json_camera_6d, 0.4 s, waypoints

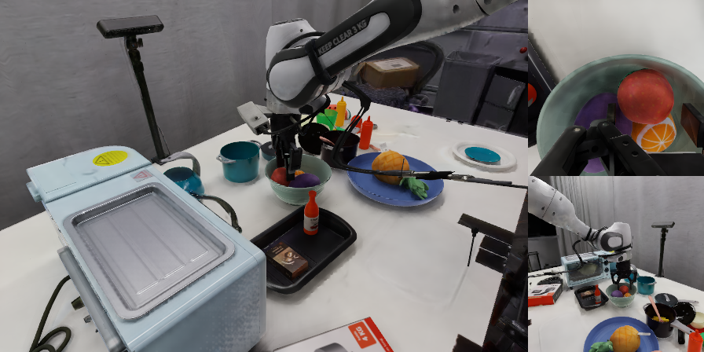R 52 -13 796, 2 84 54, -31 -51 80, 64. Camera 498, -1 -84 -54
{"arm": {"position": [0.052, -0.013, 0.796], "rotation": [-0.950, 0.181, -0.253, -0.311, -0.512, 0.801], "gripper": 0.064}}

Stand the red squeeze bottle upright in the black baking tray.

{"arm": {"position": [0.062, -0.045, 0.785], "rotation": [-0.950, 0.183, -0.253, -0.312, -0.511, 0.801], "gripper": 0.064}}
